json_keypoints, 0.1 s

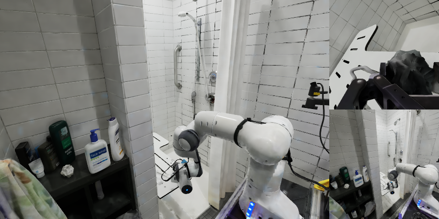R 624 -237 -263, 72 -64 -26, -58 -37 -72, 71. Camera -84 602 639, 67 -66 -34, -71 -70 -4
{"arm": {"points": [537.4, -160.1, -232.3, 650.6, -220.5, -230.0, 597.4, -254.0, -296.0]}}

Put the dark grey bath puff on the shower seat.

{"arm": {"points": [540.1, -161.1, -233.8, 642.6, -228.0, -244.8, 611.7, -247.9, -283.3]}}
